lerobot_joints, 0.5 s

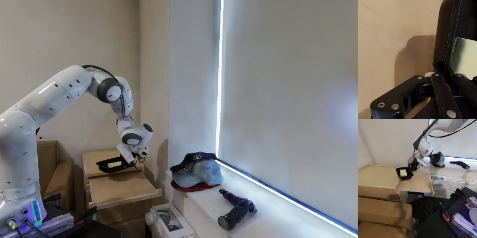R joints -28 50 31 -105 26 145 -25, 633 115 43, 3 60 -80, 9 79 60, 12. Camera -373 -812 524, 88 46 -13, 47 -88 2
{"j1.pos": -28.2, "j2.pos": 49.9, "j3.pos": 31.0, "j4.pos": -105.0, "j5.pos": 25.9, "j6.pos": 145.1, "j7.pos": -25.1, "grip.pos": 13}

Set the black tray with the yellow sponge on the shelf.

{"j1.pos": -37.6, "j2.pos": 43.9, "j3.pos": 32.1, "j4.pos": -114.8, "j5.pos": 26.9, "j6.pos": 145.6, "j7.pos": -33.2, "grip.pos": 14}
